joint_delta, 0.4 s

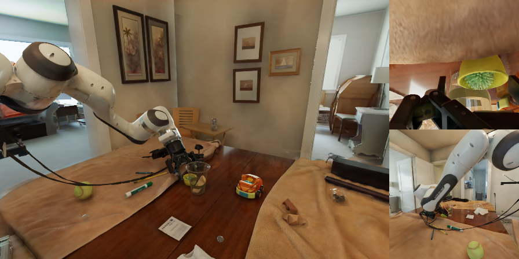R joints 55 64 -45 -82 1 116 114, 650 110 37, -2 -67 -74, 100 -1 -1, 78. Camera 192 -445 445, 64 72 -27, 75 -66 -1

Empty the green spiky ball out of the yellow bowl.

R500505500496500517502500
